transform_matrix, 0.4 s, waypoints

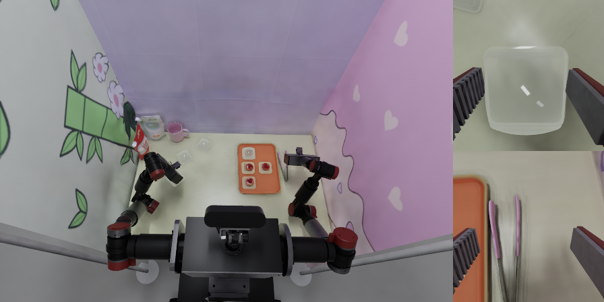R 470 -327 117, 57 -2 -82, -4 -100 0, 70. L 373 269 81, 17 -16 -97, -70 -72 -1, 60. Camera -119 31 1220, 49 -1 -87, 1 -100 2
right matrix: 0.818 -0.036 0.574 0.470 -0.029 -0.999 -0.021 -0.327 0.574 0.000 -0.819 0.117; gripper: 0.070
left matrix: 0.694 -0.698 0.175 0.373 -0.679 -0.716 -0.164 0.269 0.239 -0.005 -0.971 0.081; gripper: 0.060

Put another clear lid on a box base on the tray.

right matrix: 0.821 -0.027 0.570 0.471 -0.021 -1.000 -0.018 -0.322 0.571 0.003 -0.821 0.116
left matrix: 0.690 -0.701 0.180 0.373 -0.680 -0.713 -0.171 0.266 0.248 -0.004 -0.969 0.088; gripper: 0.058
